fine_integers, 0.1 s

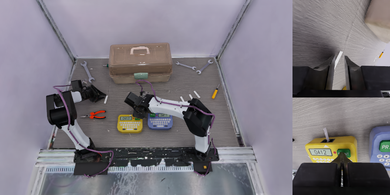R 219 51 71, 36 16 -92, -16 -96 -24, 0. L 393 294 22, 60 -43 -68, 34 -62 70, 23. Camera -171 -9 972, 50 1 -87, -1 -100 -1
21869,5054,7067,-28753,2997,-5138,0,39346,29435,2172,22788,7460,6162,2296

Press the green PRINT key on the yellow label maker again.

19772,4920,8957,-27366,4736,-5631,0,37013,27781,5632,24253,6241,6293,2883
